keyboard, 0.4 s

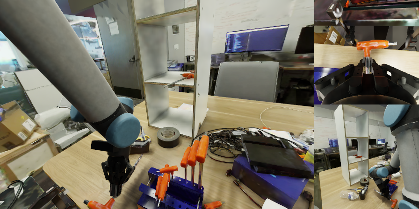R -171 415 265, -11 81 -58, -92 14 37, 10. Camera 496, -3 42 91, 100 8 0

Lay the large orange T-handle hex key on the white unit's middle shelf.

> r20 s1 q13 x10
